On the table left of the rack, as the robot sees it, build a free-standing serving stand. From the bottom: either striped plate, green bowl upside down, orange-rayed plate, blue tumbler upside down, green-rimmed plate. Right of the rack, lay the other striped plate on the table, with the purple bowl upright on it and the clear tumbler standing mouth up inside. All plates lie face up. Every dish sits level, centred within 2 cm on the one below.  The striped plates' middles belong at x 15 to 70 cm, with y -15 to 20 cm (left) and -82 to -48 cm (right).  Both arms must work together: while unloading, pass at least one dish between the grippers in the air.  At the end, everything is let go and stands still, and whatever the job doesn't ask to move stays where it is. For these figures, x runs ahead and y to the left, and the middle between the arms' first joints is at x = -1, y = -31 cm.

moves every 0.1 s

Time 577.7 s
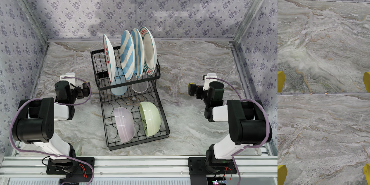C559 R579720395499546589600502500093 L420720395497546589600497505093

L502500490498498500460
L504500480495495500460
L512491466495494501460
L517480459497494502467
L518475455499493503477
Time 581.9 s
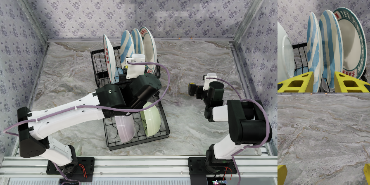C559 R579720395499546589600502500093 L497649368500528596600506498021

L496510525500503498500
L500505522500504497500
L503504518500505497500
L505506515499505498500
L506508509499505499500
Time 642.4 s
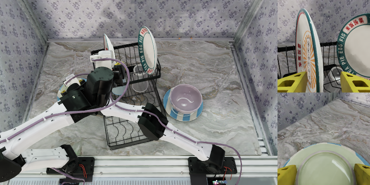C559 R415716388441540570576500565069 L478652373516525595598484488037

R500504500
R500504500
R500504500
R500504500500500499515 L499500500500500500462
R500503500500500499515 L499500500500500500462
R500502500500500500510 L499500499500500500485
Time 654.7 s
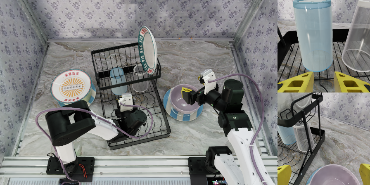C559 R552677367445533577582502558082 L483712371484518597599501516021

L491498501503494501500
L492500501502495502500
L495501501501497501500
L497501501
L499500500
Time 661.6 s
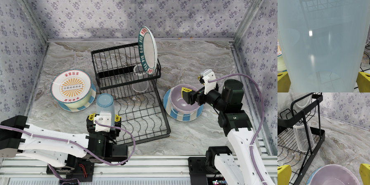C559 R552677367445533577582502558082 L464694340498528596599510499076

L453483519505495501490
L466487518505498502490
L474490518504500503490
L480491519504502503490
L485491520505503503490
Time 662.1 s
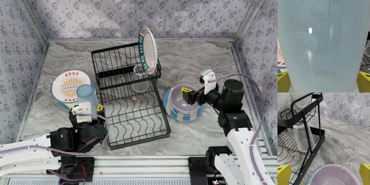C559 R552677367445533577582502558082 L449690348494526596600502505076

L486492523506504502490
L487492526506505500490
L487490530508505499490
L491487533510506498490
L493485536512508498490
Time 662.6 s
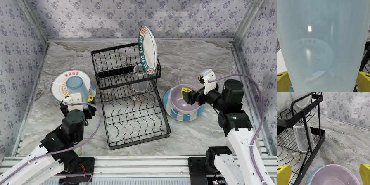C559 R552677367445533577582502558082 L437690359488523597599502512076

L493480539515508497490
L490481542515508498490
L488480543516507499490
L486478544517507499490
L486474545518506499490
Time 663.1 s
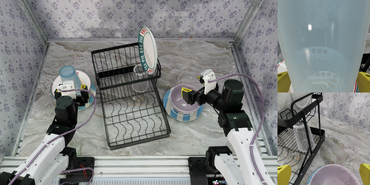C559 R552677367445533577582502558082 L426695376484523596599504515076

L484473543519505499490
L482469542520503500490
L487472533519503500490
L493479526518502501490
L499491514515503501490
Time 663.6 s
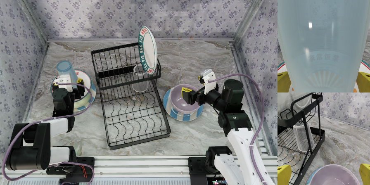C559 R552677367445533577582502558082 L418702388484521596599503516076

L501501507511502501490
L501506501508502500490
L501510496505502500490
L501509494
L501508493
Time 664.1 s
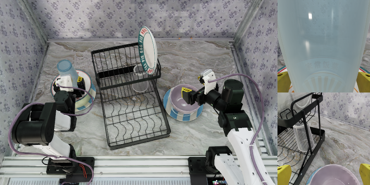C559 R552677367445533577582502558082 L418703391485511598599501515076

L502508493
L501508493
L501508493
L501508493
L501508495
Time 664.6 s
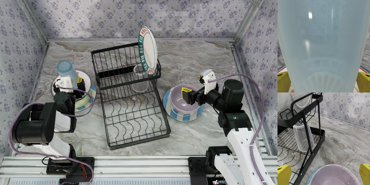C559 R552677367445533577582502558082 L418703390486510598599501514076

L501507496
L501507498
L500507498
L500507499
L500506499
L500506499
L500506499
L500506499
L500506499
L500506499
L500506499
L500505499
L500504499
L500504499
L500504499
L500504500
L500504500
L500504500
L500504499
L500503500
L500503500
L500503500
L500503500498499500518
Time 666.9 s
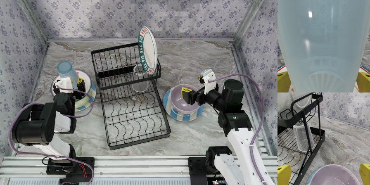C559 R552677367445533577582502558082 L419703389486510599599501514076

L500503500498499500518
L500503500498499500516
L500489502505500501500
L500487502506500501500
L500488502505500501500
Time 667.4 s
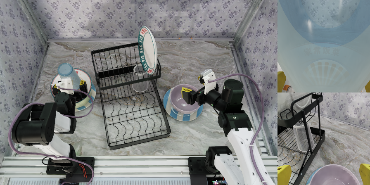C559 R552677367445533577582502558082 L418707389486517598599502514091

L501484496504500501500
L501480490504500501500
L502476482502499500500
L503477478
L504474477502499500500
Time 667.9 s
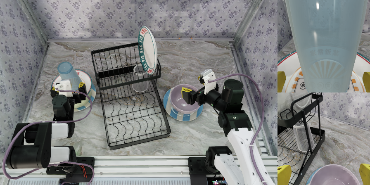C559 R552677367445533577582502558082 L419703382486518597599502514092

L503475476501499500500
L502483474499497500500
L501489472496496501500
L510496472495496501500
L517498472495497502500
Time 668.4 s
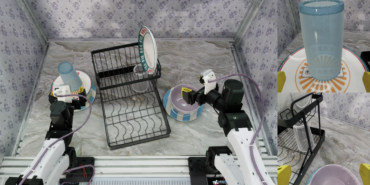C559 R552677367445533577582502558082 L424697371487520597599505512092

L527496474497499501500
L528492476500498500500
L530485480503498497500
L530480484505497495500
L538471489509499491500
